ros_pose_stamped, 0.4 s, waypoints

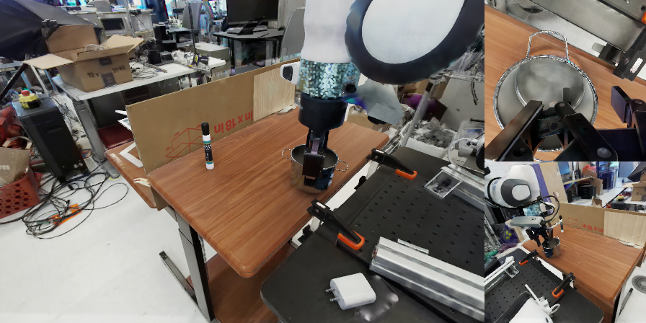R 392 109 54, -1 -2 -100, -49 87 -1, 46. Camera 199 449 347, 63 -52 -58, -65 -76 -2
pose: {position: {x: 0.3917, y: 0.1094, z: 0.0542}, orientation: {x: 0.254, y: -0.967, z: 0.006, w: 0.009}}
gripper: {position: 0.0462}

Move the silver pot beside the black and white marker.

pose: {position: {x: 0.3934, y: 0.1114, z: 0.0533}, orientation: {x: 0.253, y: -0.967, z: 0.000, w: 0.001}}
gripper: {position: 0.0027}
